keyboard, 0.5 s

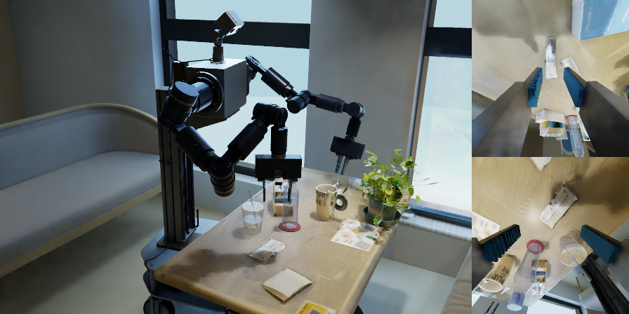R 147 689 1458, -1 100 0, -100 -1 0, 83. L 511 817 2036, -27 94 -22, 62 -1 -79, 28. Base. Camera 899, 0 34 94, 100 0 0

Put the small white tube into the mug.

L> d2 f9 w5 q1 x1
